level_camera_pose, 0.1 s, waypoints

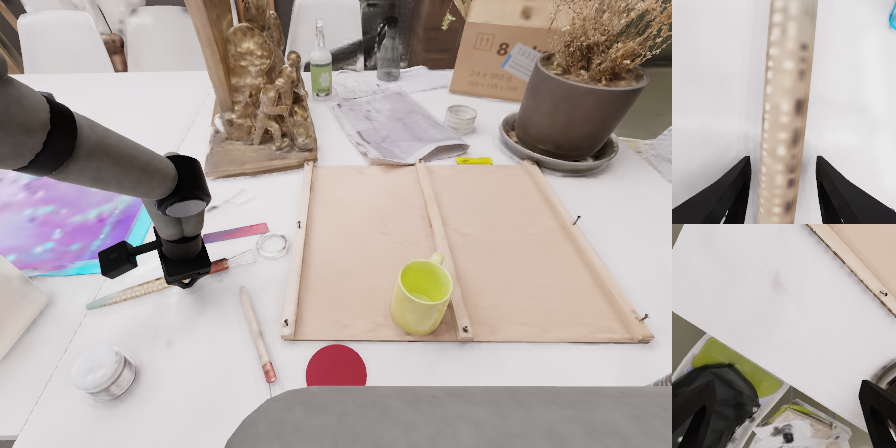R 581 194 311, 0 100 0, -64 0 77, 89. L -278 486 348, -32 95 7, -46 -21 86, 41. Base. Camera 503, -1 72 69, 100 1 0
R645548328500600500436500577089 L430621337468595507454479586041 B500500500

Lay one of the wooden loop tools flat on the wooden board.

R645548328500600501435499576089 L431622336468595506454479586000
